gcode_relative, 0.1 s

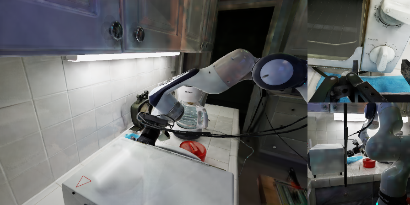R 651 136 69, -1 93 -36, 100 5 9, 60. Camera 394 537 492, 39 -85 -34, -90 -43 3

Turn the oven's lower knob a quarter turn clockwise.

G91 G1 X0.1 Y2.4 Z0.0 A0.1 B0.1 C0.1 S60.0
